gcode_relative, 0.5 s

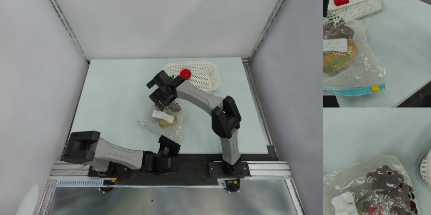R 322 8 113, 30 31 -90, 72 -69 0, 73. L 84 -19 72, 74 -44 -51, -52 -85 -1, 38. Camera -177 1 955, 50 3 -87, 0 -100 -3

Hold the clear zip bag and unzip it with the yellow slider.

T1 G91 G1 X-0.9 Y-0.7 Z-6.4 A-0.1 B0.3 C0.0 S73.0
T2 G91 G1 X-0.4 Y0.0 Z0.1 A0.0 B0.0 C0.0 S38.0
